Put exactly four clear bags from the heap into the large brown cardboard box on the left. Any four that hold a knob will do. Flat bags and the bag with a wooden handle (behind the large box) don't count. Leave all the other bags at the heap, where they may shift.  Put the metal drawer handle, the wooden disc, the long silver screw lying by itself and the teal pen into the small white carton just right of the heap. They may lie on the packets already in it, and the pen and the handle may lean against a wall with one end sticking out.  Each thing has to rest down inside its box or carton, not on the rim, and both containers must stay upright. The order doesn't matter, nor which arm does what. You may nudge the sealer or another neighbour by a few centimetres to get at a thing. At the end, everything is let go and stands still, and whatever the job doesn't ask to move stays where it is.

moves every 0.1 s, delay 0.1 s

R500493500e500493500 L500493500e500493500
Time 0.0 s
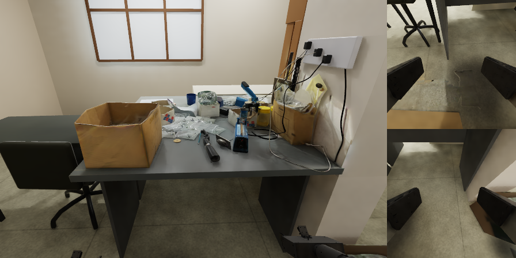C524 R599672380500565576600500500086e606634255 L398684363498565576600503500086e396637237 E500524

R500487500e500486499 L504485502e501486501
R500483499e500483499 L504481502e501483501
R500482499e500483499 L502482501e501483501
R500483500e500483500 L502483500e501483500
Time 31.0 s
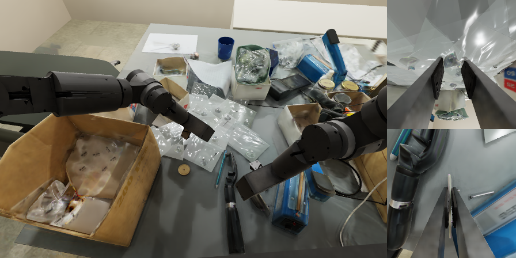C554 R544637294495599510592500540003e565495274 L505639350532587538423500564024e432537288 E497554

hold
hold
hold
R500488500 L500485499
R500476500 L499470500
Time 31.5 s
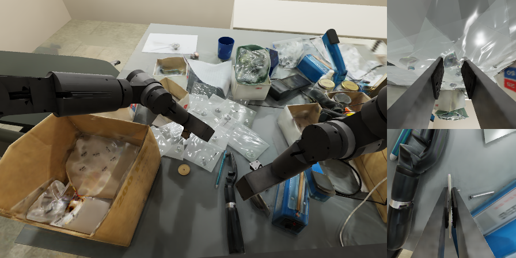C554 R544636294496599510592500540003e565494272 L505639349532587538424500564024e432536287 E497554

R504464507500502500498 L498453500499498500490
R509455514500504500498 L496442499498496501490
R518464528501509499498 L493437499497493502490
R527477540501515497498 L492438496496491502490
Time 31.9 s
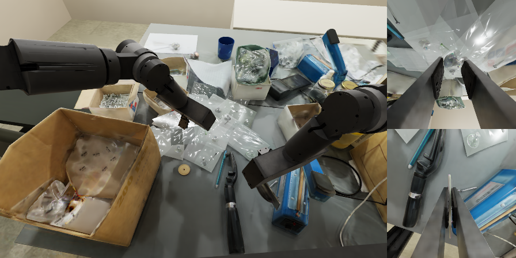C554 R547621298496599510593500536003e569487261 L503620348528589536421501561024e430525284 E497554

R530484542500516497498e508502510 L491437496496491502490e496478489
R530486542500515497498e511504517 L490438496495492502490e498484490
R532488542500515497498 L479446489495491502490
R533489540500515497498 L470451483495489502490
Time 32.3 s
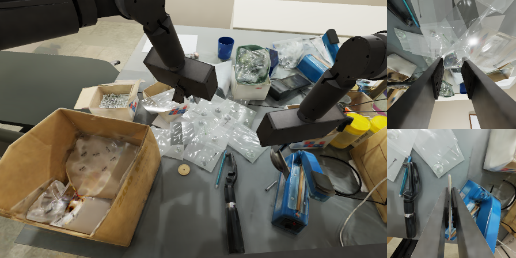C554 R560613316503599510599495513003e572487264 L498593346521592533413502549024e428514279 E497554

R535491539500515497498 L458470477495489502490
R536493538499515497498 L449488472495490502490
R538495537499515497498 L446495471495491502490
R539497536500515497498 L446498471496491502490
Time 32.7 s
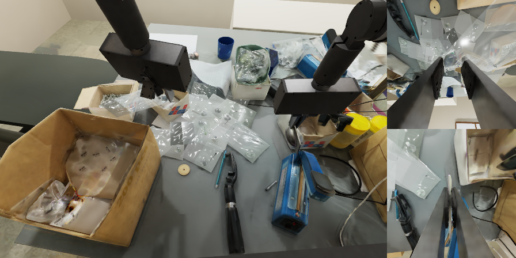C554 R576609334510599508599491490003e574492273 L478584335512596527406502534024e416501272 E497554

R541498535500515498498 L446499471496492502490
R542500532500515498498 L447499471496492502490
R542501532500515497499 L448499471495491502490
R540501530499514497499 L449499472496491502490
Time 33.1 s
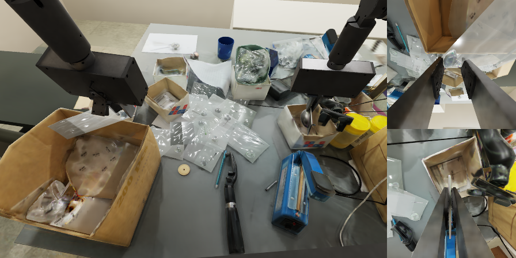C554 R594608350516599506594487467003e579500285 L455583321506598521402501521024e399492264 E497554

R531501523499511498499 L461499479497493501490
R521501515500508499499 L473498486498496500490
R510501508500503499499 L486499493
R502501502 L497499499
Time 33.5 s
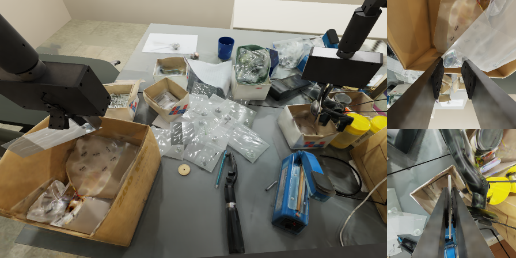C554 R605609359518598503587485454003e584509293 L440583313503598517401500513024e388490258 E497554

R500500500
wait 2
R498508498499501498499 L500514501
R495517495498501497499 L500528501
R499526496 L501545500
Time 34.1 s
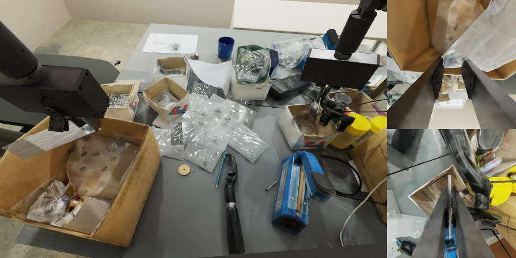C554 R604611358520598502587483453003e583511294 L439587313503598518401500512024e388490259 E497554

R505531499 L501558500500500501490
R507529500 L500555499
R506526500 L501548499
R504519500 L500534499
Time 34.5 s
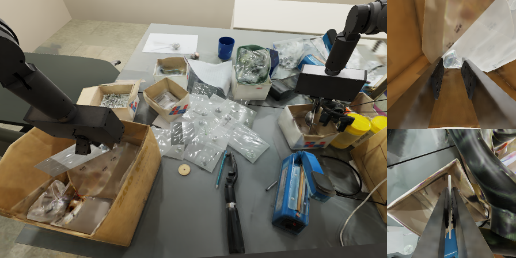C554 R607623358522598501586481453003e583516297 L439609313502598518401500512024e392495267 E497554

R503514500 L499523499
R502507500500500500514 L500511500500500500518
R500501500500500500509 L500503500500499500518
L500501499500500500509
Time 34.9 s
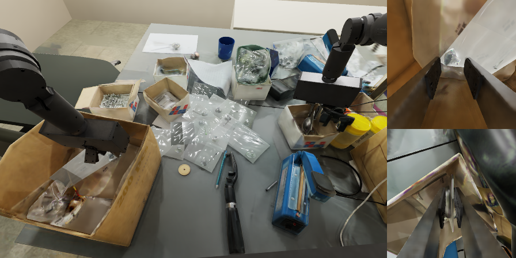C554 R608628358522597501586481453012e583519299 L439617313502598518401500512037e395498271 E497554

hold
hold
hold
hold
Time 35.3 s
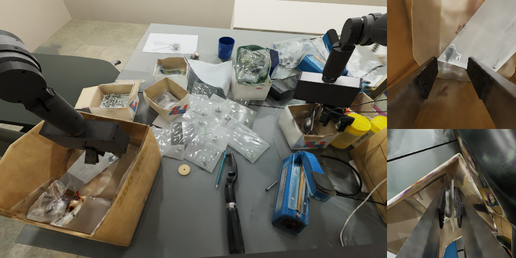C554 R608628358522597501586481453012e583518299 L439618313502598518401500512042e394497270 E497554

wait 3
R498489500 L500486500
R495478500 L500472500
R489470497500498500500 L501455501
R485466493500496500500 L500443501
R475476483498488502500 L511442508501501500506
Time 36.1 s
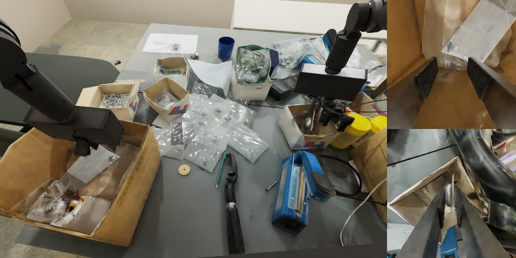C554 R605619357522598501587481455012e581513295 L439604312501598517401499512042e392494266 E497554

R467486473497480503500 L521446514502502499506
R465490470497479503500 L535468523505506498500
R464491470497479503500 L547487531507510497500
R465495470497478503500 L551501533507511497500
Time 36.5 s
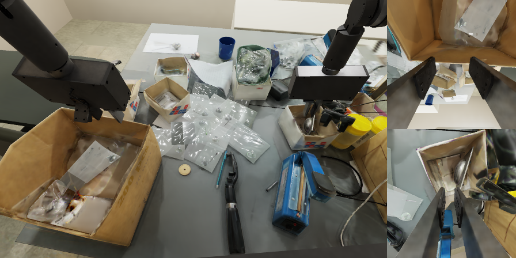C554 R590613345517599501597483482012e577502286 L451585322505597524402500519048e396492263 E497554

R467498469497478503500 L551509534507510497500
R470503468497479503540 L548518532506510497500
R471507468497479503540 L546526530506510497500
R474512467497478503530 L543535527507510497500
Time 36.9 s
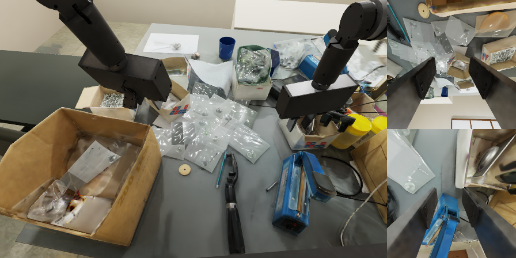C554 R576613331512599501598488516044e575495277 L473590336514594532406503535048e409500272 E497554

R476516467497478503514 L540540525507510498500
R478521466497479503500 L538542525506510498500
R481524466497479503500 L538543525506510497500
R482526466497479502500 L537544523506510497500
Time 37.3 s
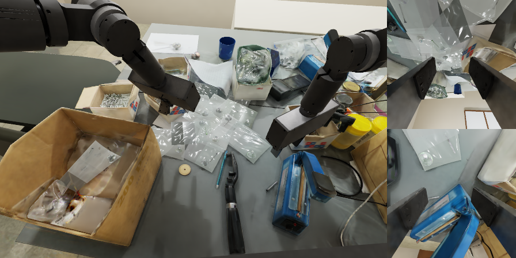C554 R566621316507600500587494549066e575492275 L491606348524589539413502549048e420514282 E497554

R481527465497478503500 L537544523506510497500
R486526474497483502500 L532542520506509498500
R491525483498489501500 L527540515505507498500
R495524491499494501500 L515534508502504499500
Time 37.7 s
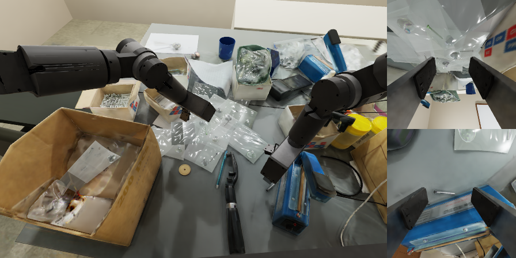C554 R559633304504600498570499571066e575496279 L506624358534584543421500561048e429533288 E497554

R498523496 L505531501
R499512498 L502517500
R501502499 L501503500
R501500500
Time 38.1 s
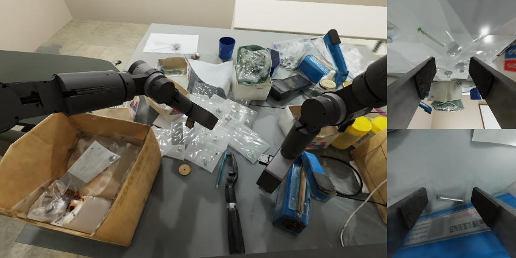C554 R558640301503600496568500574066e573501284 L509634359535583543422500563048e432543289 E497554

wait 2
R503507498500498500500 L499505500501499498500
R506514494500495500500 L497510501503499497500
R505512494500497500500 L498513501
R503509497 L499515500
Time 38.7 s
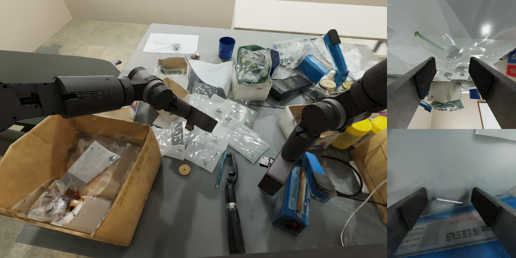C554 R559643300504600497565500576066e573502286 L508637359537581545422500563048e431543289 E497554

R504505497 L500512499
R506502495 L500508499
R500500500500500500500 L500500500 B500500500
R500500500500500500500 L500500500
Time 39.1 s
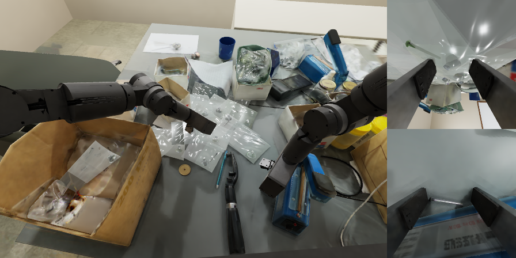C554 R560645300503600498564499577066e574503287 L508641360537581546422500562048e431546290 E497554

R502502498
R498500501
R495499503
R496499503
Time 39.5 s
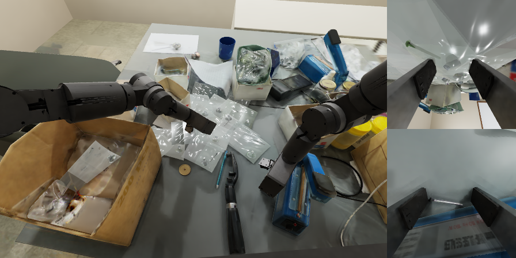C554 R560645300504600498564499576066e574503287 L508641360537581546422500562048e431546290 E497554

hold
hold
hold
R500500498500500500495 L500500500500500500460
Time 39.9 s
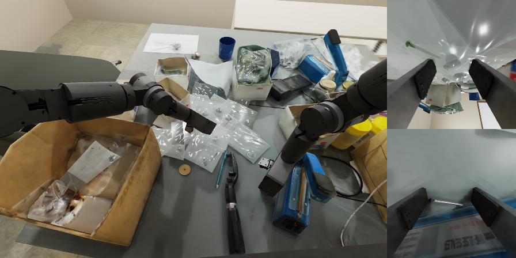C554 R560645300504600497564499577066e573503287 L508641360537581546422500562048e431546290 E497554

R501500497500500500495 L500500500500500500460
R501500497 L500500500500500500476
R500500497 L500500500500500500478
R501500498 L500500500500500500478
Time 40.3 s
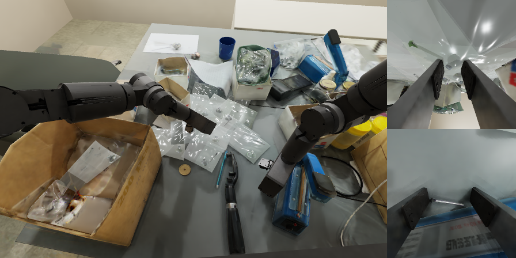C554 R559645300504600498564499577062e573503287 L508641360537581546422500562024e431546290 E497554

R501500498 L500499500500500500478
R501500498
R501500498
R502500498
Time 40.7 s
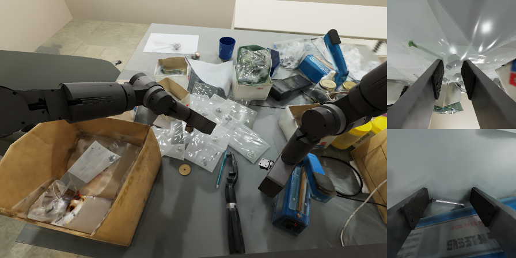C554 R559645300503600499565499576062e573503287 L508641360537581546422500562024e431546290 E497554

R502500498 Le496505502
R502500497 Le495505502
R501500498
hold
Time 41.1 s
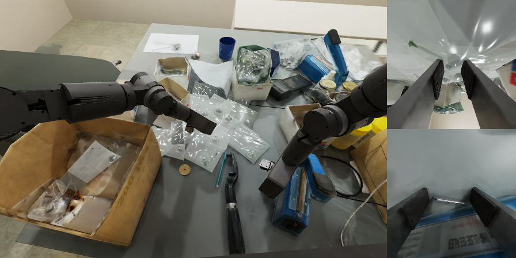C554 R559645299503600499565499576062e573503287 L508640360537581546422500563024e431547290 E497554

hold
hold
hold
hold
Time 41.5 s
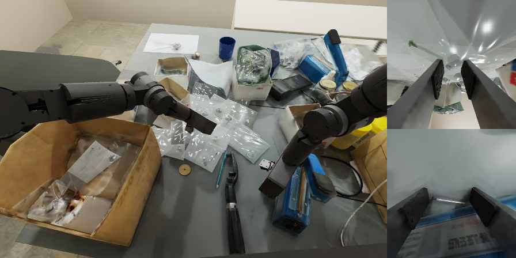C554 R559645299503600499565499576062e573503287 L508640360537581546422500563024e430547290 E497554

hold
hold
R502500498
R503500497
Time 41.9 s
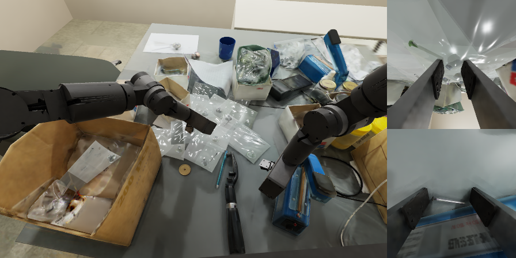C554 R559645299503600499565499576062e574503287 L508640360537581546422500563024e430547290 E497554

R503500497
R503500497
R503501497
R503501497
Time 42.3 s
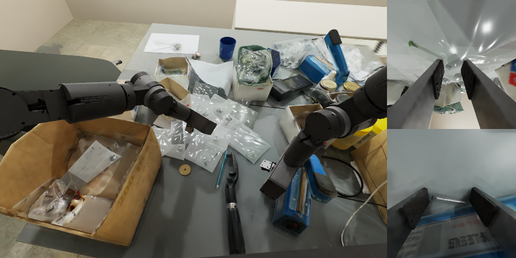C554 R560645299503600499565499576062e574503287 L509640360537581546422500563024e430547290 E497554

R503500497
R504500496
R503500497
R502500498
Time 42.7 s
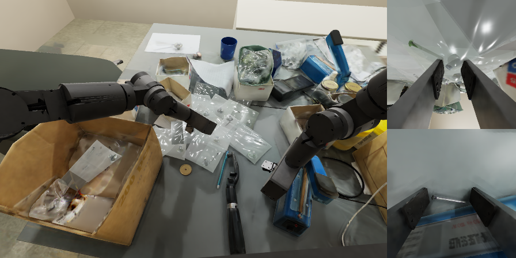C554 R561645298502600499565499576062e575503287 L508640360537581546422500563024e430547290 E497554

R501501498 B500500494
B500500490
B500500487
B500500486
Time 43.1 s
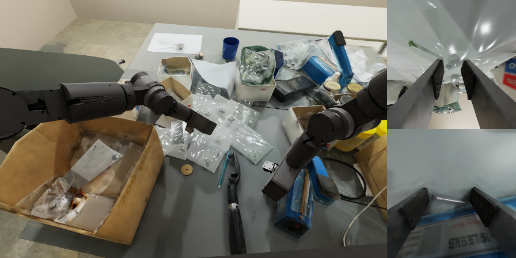C554 R561645298503600499565499576062e575503287 L509640360537581546422500563024e430547290 E497554

B500500486
B500500486
R501501498500498500500 B500500486
R501501497500496500500 B500500487
R501501496499495500500 B500500488
R501500496499495500500 B500500490
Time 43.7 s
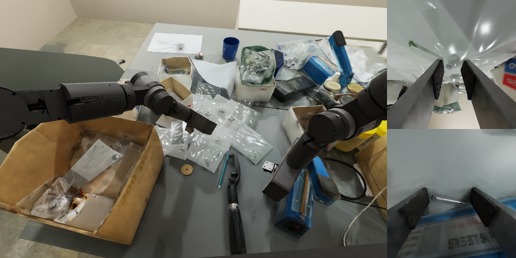C554 R561645298503600500564498577062e575502287 L509640360537581546422500563024e430547290 E497554

R500500500500500500500 B500500500
R500500500500500500500
R502503497498496499500
R500501502
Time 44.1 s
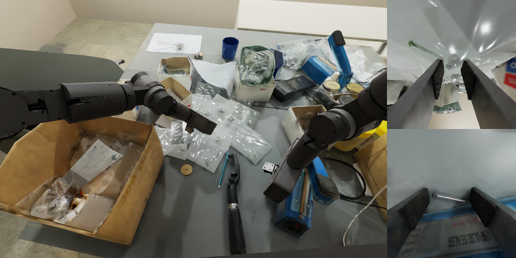C554 R562645297503600499562499579061e575502287 L509640360537581546422500563024e430547290 E497554

R499501505
R499499505
R500499501
R499499506
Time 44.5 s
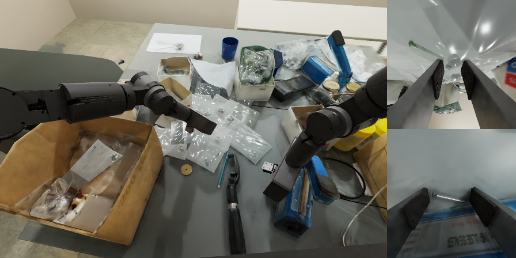C554 R561645298504600497561500579061e575503287 L509640360537581546422500563024e430547290 E497554

R499500505
hold
hold
hold
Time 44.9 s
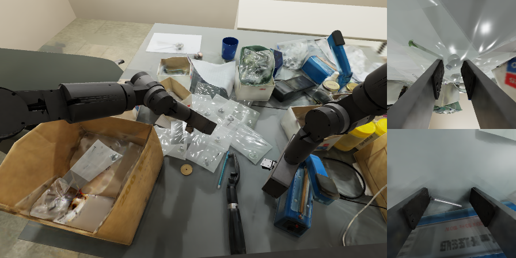C554 R561645300504600499561499579061e575503287 L509640360537581546422500563024e430547290 E497554

hold
R500499497500498500507
R501499494500497500507
R503500494500496500500
R503500494499496501500
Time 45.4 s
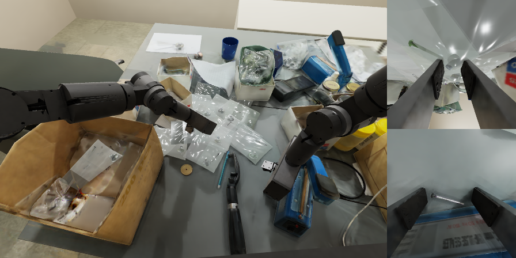C554 R562645299504600499559499581068e575503287 L509640360537581546422500563024e430547290 E497554

R503500495499496501500
R502500495500496500500
R500500495
R498499495
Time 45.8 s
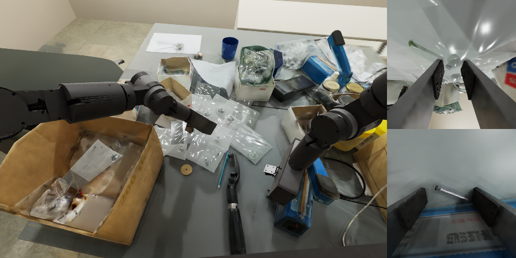C554 R563645296503600498554500584068e576502287 L509640360537581546422500563024e430547290 E497554

R498499495
R498500495
R496500497500502500500
R496500498
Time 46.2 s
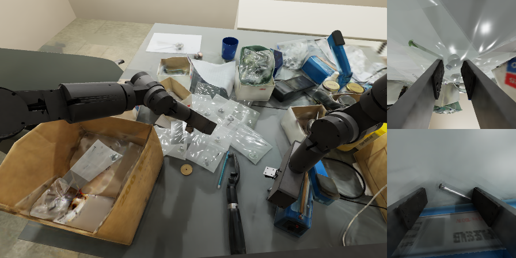C554 R562645294503600498554500584068e575502287 L509640360537581546422500563024e430547290 E497554

R496500499500502500500
R497500500
R497500500500502500500
R497500500500503500500
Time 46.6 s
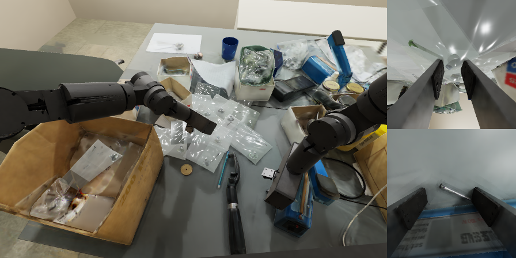C554 R561645293503600498556500583068e574502286 L509640360537581546422500563024e430547290 E497554

R497500500500503500500
R497500500501503500500
R497500499500503500500
R496500500500504500500
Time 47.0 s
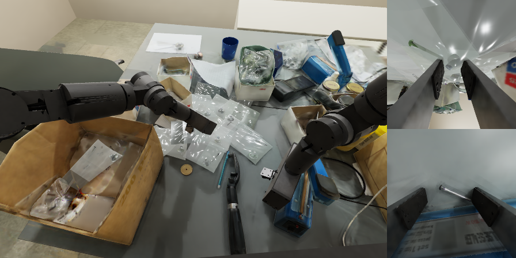C554 R559645293503600498560500580068e572502286 L509640360537581546422500563024e430547290 E497554

R496500500500504500500
R497499500500504500500
R497499500500505499500
R496500500500505499500
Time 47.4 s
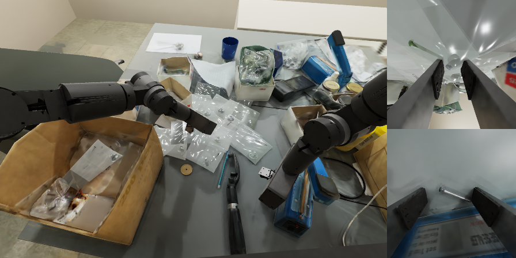C554 R558645293504600497565500576068e571502285 L509640360537581546422500563024e430547290 E497554

R498500501e505501504
R500500501e508501505
hold
hold
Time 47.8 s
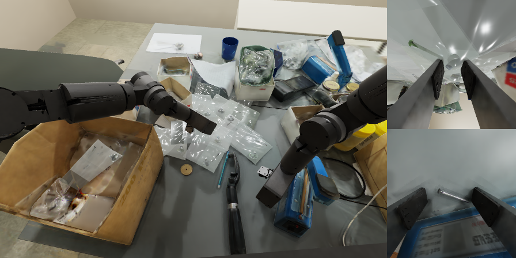C554 R557645293504600497568499574068e571503286 L509640360537581546422500563023e430547290 E497554

hold
R501500500500502500500
R502500501501504500500
R503500502501504500500
R502500501500503500500
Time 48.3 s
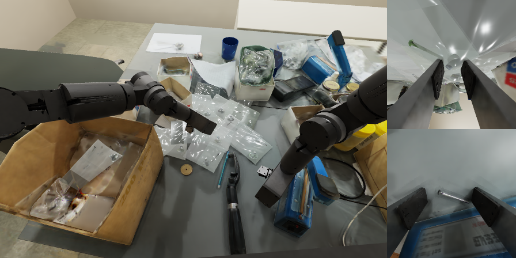C554 R557645293504600498570499572068e572503286 L509640360537581546422500563023e430547290 E497554

R502500501500504500494
R503500501500505500494
R503500501500503501500
R502500500500502500493
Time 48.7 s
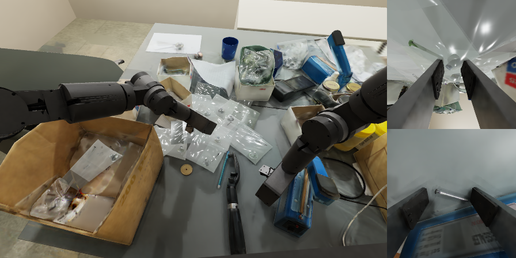C554 R558645294503600498573499568064e572503286 L509640360537581546422500563023e430547290 E497554

R500500500500502500493
R500501500500501500486e504501503
R501500500500501500487
R500500499
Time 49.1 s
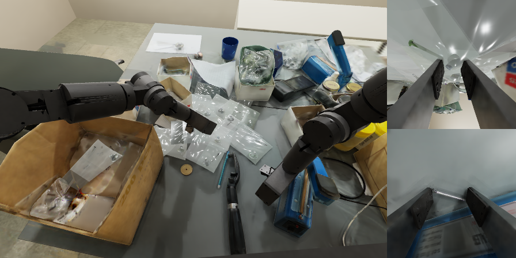C554 R558645294503600498575499567049e574503287 L509640360537581546422500563023e430547290 E497554

hold
hold
hold
R500500500500500500507
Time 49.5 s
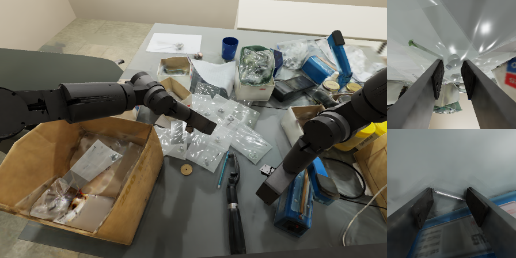C554 R558645294503600498575499566049e574503287 L509640360537581546422500563023e430547290 E497554

hold
hold
hold
R499497501 L501486502
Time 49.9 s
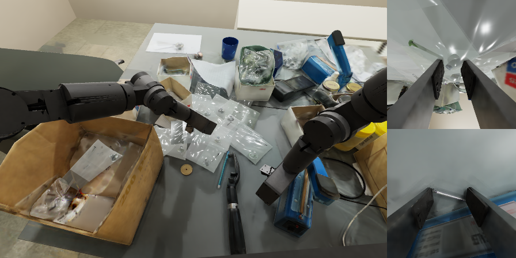C554 R558645294503600498575499566049e574502287 L509640360537581546422500563023e430546290 E497554

R498494501 L503472504
R497492501 L498456501
R496490503 L493444498
R494487504 L483441493
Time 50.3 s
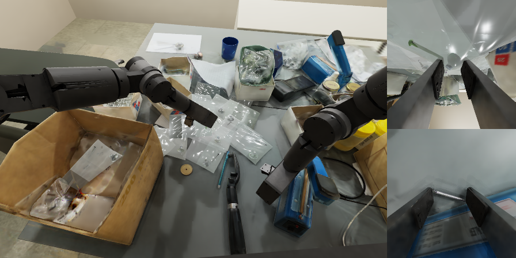C554 R558642294503600497575499567049e574501285 L508628359537581545422500563023e427538289 E497554

R492485505 L475444487
R492485506 L472445486
R493485505 L472446485
R496491503 L470449484
